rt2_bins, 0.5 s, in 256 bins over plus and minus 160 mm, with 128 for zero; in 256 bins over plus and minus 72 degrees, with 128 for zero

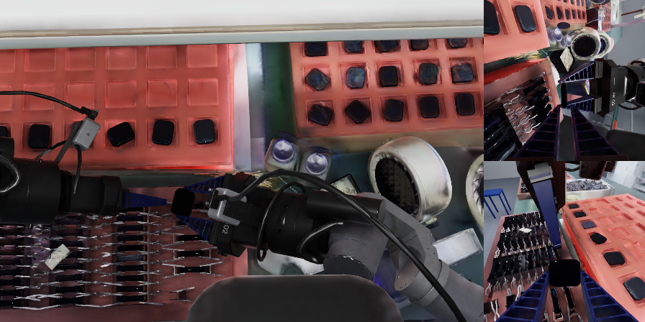R 272 93 110, 23 89 -38, 97 -25 0, 42. L 273 131 135, 4 -85 -52, -14 -52 84, 17. Camera 142 9 1062, 20 0 -98, -2 -100 0

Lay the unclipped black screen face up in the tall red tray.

0 128 128 128 128 128 128 255 123 143 144 128 128 128 215
